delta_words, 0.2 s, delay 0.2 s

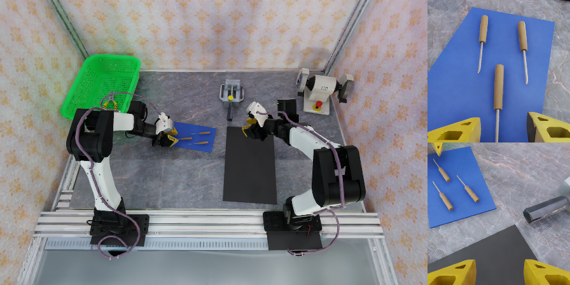R 123 800 528, -70 56 44, 52 -2 86, 31. L -167 892 533, 84 54 8, 10 -1 -100, 30. Camera 928, -1 87 49, 100 1 0

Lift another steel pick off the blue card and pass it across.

R left 27 up 5 near 19 tipnear 2 ccw 14 tipleft 2 open 1 L right 0 tipaway 0 open 1
